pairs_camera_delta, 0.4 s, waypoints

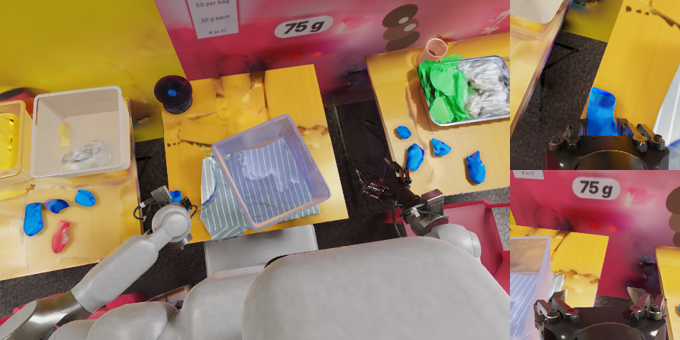R 329 -12 894, -31 -59 75, 92 -38 8, 88. L -260 112 1081, -17 -9 98, 88 -47 11, 38. Camera 1129, 0 -23 -97

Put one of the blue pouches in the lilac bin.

L: position x=+1 y=-6 z=-22 rotation rx=+0.1 ry=+0.1 rz=+0.0 grip=-18
